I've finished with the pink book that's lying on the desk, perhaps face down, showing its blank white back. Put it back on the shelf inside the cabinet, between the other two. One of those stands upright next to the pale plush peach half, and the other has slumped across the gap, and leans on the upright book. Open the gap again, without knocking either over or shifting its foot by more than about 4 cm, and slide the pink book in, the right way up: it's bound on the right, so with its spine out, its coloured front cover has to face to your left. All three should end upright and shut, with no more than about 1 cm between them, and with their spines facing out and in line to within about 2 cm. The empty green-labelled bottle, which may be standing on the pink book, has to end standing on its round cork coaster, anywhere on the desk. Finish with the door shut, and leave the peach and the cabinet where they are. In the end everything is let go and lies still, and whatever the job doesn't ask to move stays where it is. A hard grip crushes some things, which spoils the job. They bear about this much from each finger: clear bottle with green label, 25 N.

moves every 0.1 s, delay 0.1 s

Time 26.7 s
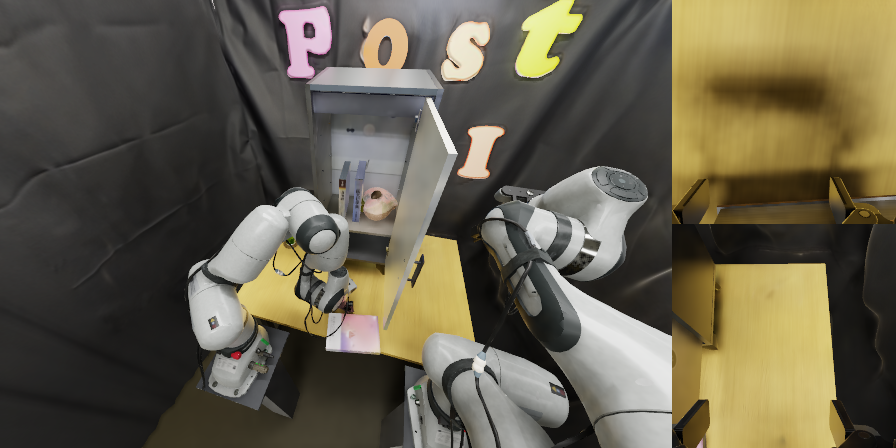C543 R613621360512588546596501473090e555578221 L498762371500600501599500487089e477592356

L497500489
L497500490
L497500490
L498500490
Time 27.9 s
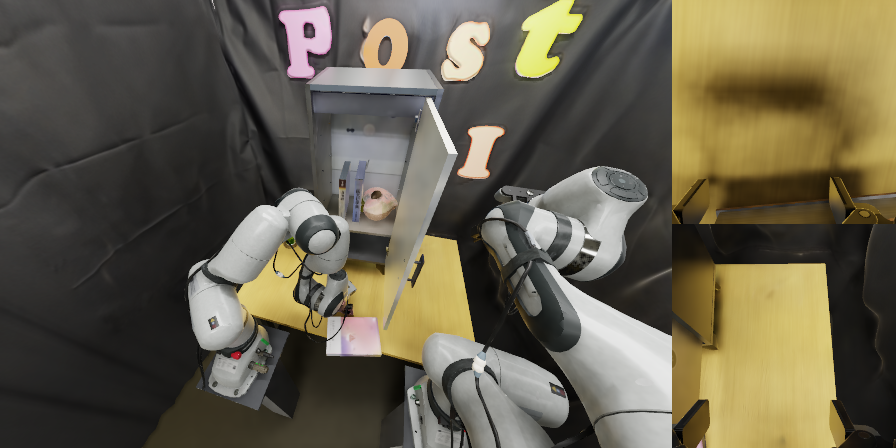C543 R613621360512588546596501473090e555578221 L498762367500600500599500488089e478592356

hold
L506501505
L511501510500498500500
L525501507500496500500
L536501505500495500500
L535501504500495500500
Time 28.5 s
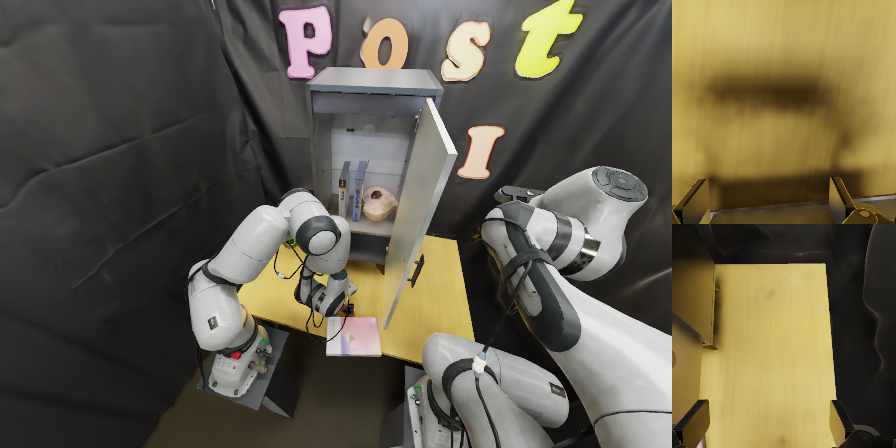C543 R613621360512588546596501473090e555578221 L500762367500600500599500489089e478592354

L535501503500494500500
L530501504500494501500
L526502504500494501500
L519503505500495501500
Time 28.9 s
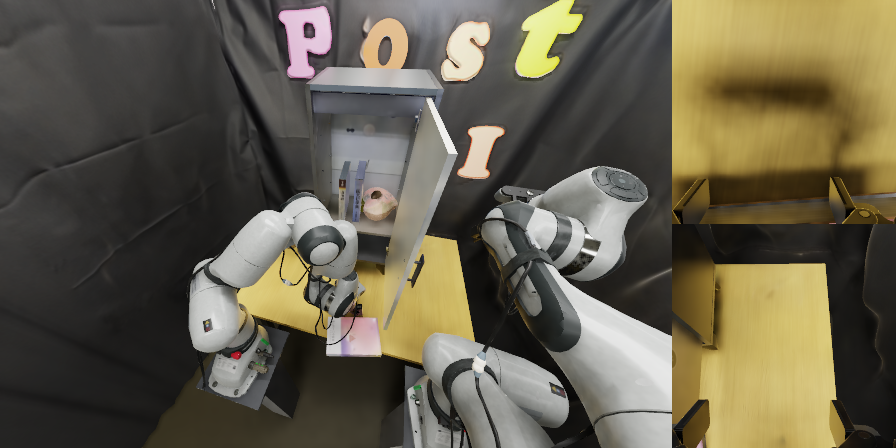C543 R613621360512588546596501473090e555578221 L509761366501600500600499491089e481592348

L513503506500496501500
L507504507500496501500
L505504504500497501500
L506504500
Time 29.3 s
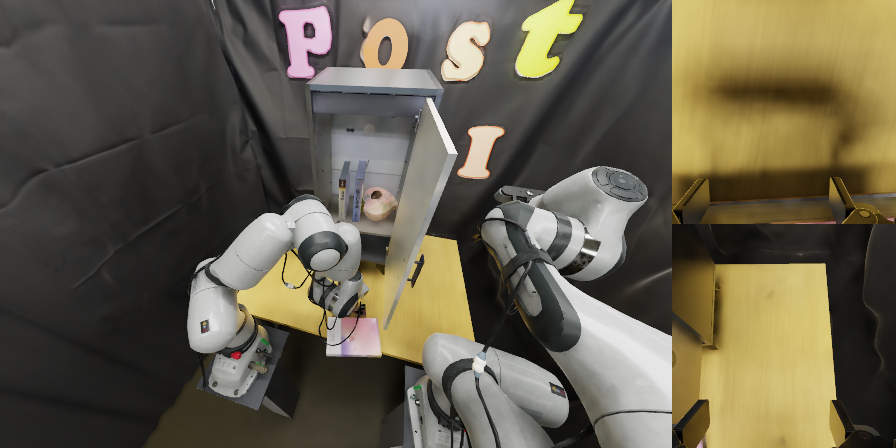C543 R613621360512588546596501473090e555578221 L512761366500600500600500492089e483592345

L506504497500498501500
L507504495500499501500
L507504495
L506504495500499501500
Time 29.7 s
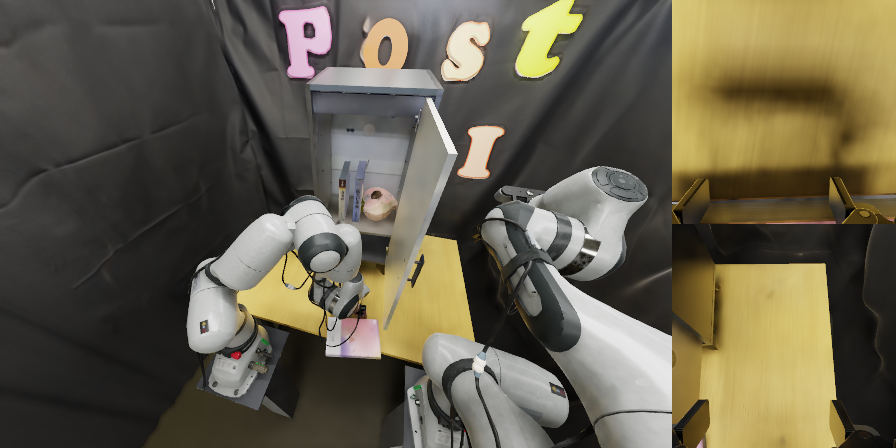C543 R613621360512588546596501473090e555578221 L513761365500600500600500491089e483592345

L506504495500499501500
L505504496
L504504498
L503504500
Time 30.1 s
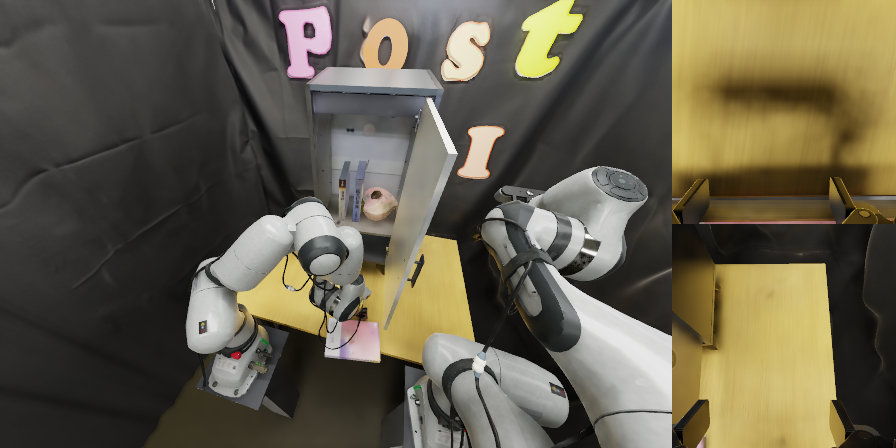C543 R613621360512588546596501473090e555578221 L514761362500600500599500489089e484592343

L502504502
L502504503
L502504503
L502504503
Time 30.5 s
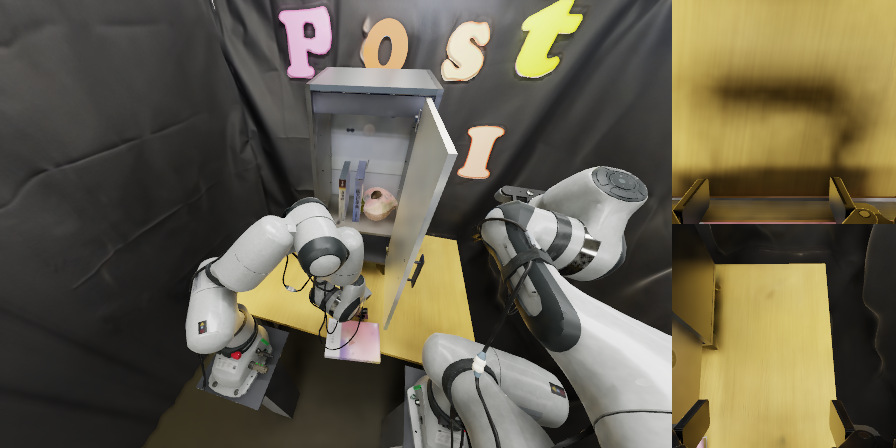C543 R613621360512588546596501473090e555578221 L514761362500600500600500490089e484592342

L502504502
L502504502
L501504502
L501504502
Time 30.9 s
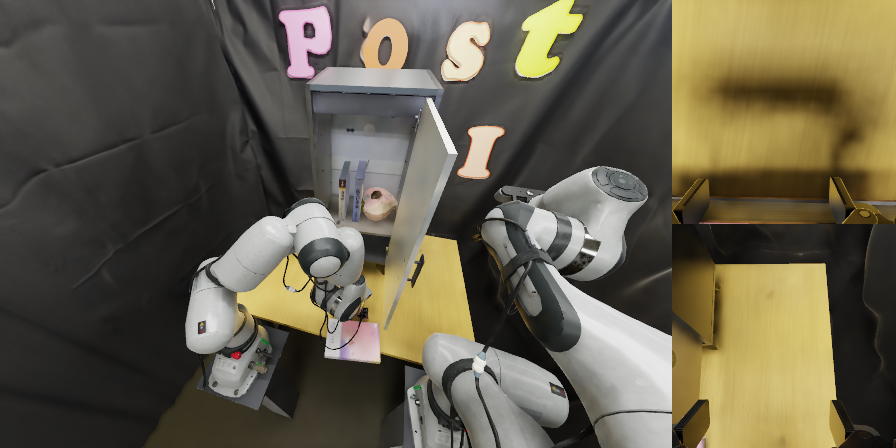C543 R613621360512588546596501473090e555578221 L514761362500600500600500492089e484592342

L500503502
L500502502
L500501502
L500499502
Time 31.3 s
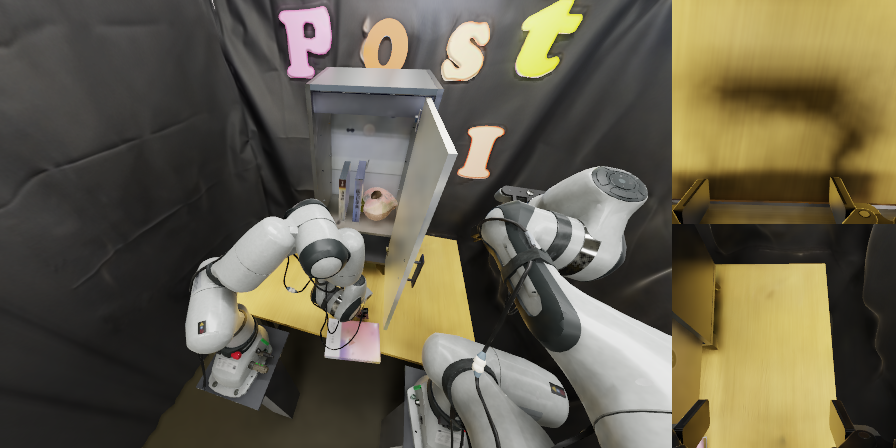C543 R613621360512588546596501473090e555578221 L514762362499600500600501492089e484593342

L500499502
hold
hold
hold
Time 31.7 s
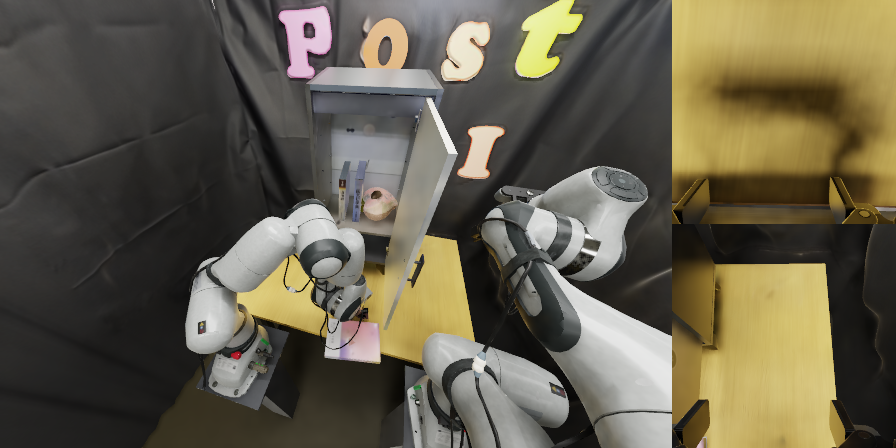C543 R613621360512588546596501473090e555578221 L514762362499600500600501492089e484593342

hold
L501489506
L501479511
L492460512500508499500
L483442508499516499500
L470439492498521500500
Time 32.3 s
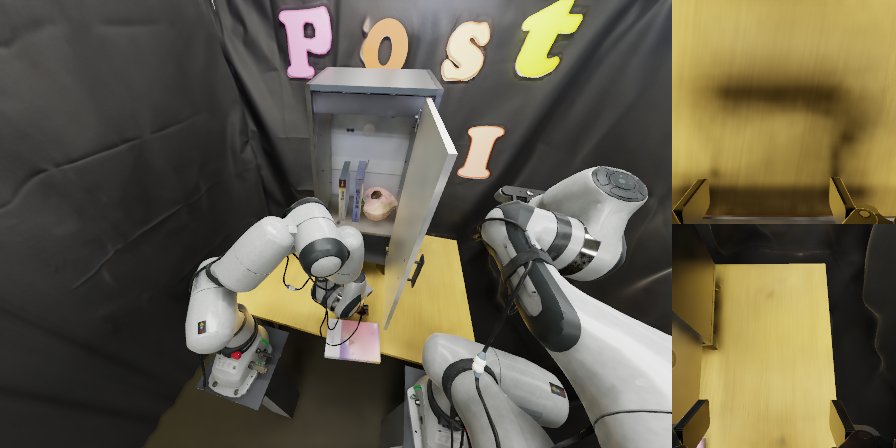C543 R613621360512588546596501473090e555578221 L515760366500600502599500488089e483591342

L459442479497522501500
L454450470497521501500
L462464474497539501500
L475475482498557501500
